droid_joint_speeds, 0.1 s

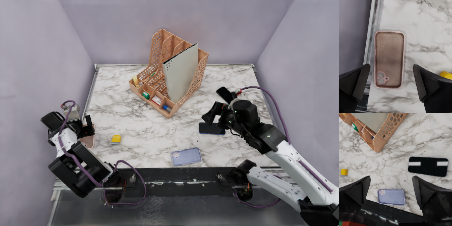R joints 34 46 49 -36 9 37, 225 -158 216, 76 32 -56, 7 -91 -42, 85. L joints 47 73 40 -22 22 28, 229 483 71, 62 12 -77, 20 -98 0, 85. Camera -110 44 851, 49 -1 -87, -1 -100 0

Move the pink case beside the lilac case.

[0.00, 0.00, 0.00, 0.00, 0.00, 0.00, 0.00, 0.03, 0.03, -0.05, 0.08, 0.02, 0.01, 0.00]
